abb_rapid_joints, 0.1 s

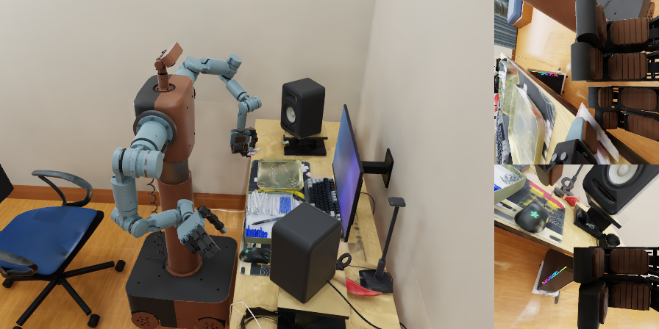R joints 87 -92 33 70 -96 -131 -38, 270 -425 140, 76 1 -65, 0 100 0, 145, tips -79 -43 124, -126 -204 92, -101 -217 86, -14 -82 62, 5 -92 53. L joints -145 -39 -6 95 -61 -86 23, 304 402 -14, 41 -85 -34, -46 13 -88, 5, tips -67 84 96, -67 102 100, -40 98 90, -12 82 60, 8 92 54. Camera 495 -1561 1272, -9 82 -56, 99 10 0
T_ROB_R: MoveAbsJ [87.0,-92.5,32.8,69.6,-95.8,-130.8,-38.1], vmax, fine, tool0;
T_ROB_R: g_MoveTo 144.7;
T_ROB_R: Set_thumb [-78.6,-42.7,123.6];
T_ROB_R: Set_index [-125.6,-204.0,91.5];
T_ROB_R: Set_middle [-100.6,-217.2,86.0];
T_ROB_R: Set_ring [-14.1,-81.6,61.7];
T_ROB_R: Set_little [5.4,-91.9,52.7];
T_ROB_L: MoveAbsJ [-144.6,-38.7,-6.4,95.3,-60.8,-86.2,23.1], vmax, fine, tool0;
T_ROB_L: g_MoveTo 4.7;
T_ROB_L: Set_thumb [-66.5,84.3,96.2];
T_ROB_L: Set_index [-67.1,101.7,100.4];
T_ROB_L: Set_middle [-40.3,98.5,89.5];
T_ROB_L: Set_ring [-12.0,81.7,59.5];
T_ROB_L: Set_little [8.2,92.1,53.8];

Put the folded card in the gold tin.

T_ROB_L: MoveAbsJ [-144.6,-38.7,-6.4,95.3,-60.8,-86.2,23.2], vmax, fine, tool0;
T_ROB_L: g_MoveTo 0.0;
T_ROB_L: Set_index [-67.3,102.3,100.8];
T_ROB_L: Set_middle [-37.6,87.9,76.6];
